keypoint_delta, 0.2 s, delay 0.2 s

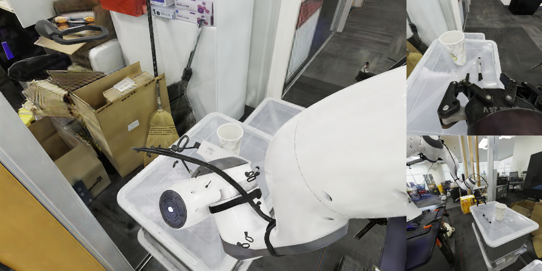R 74 618 430, 43 65 63, 82 0 -57, 88. Camera 738, -3 70 71, 100 5 0

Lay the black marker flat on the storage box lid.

done
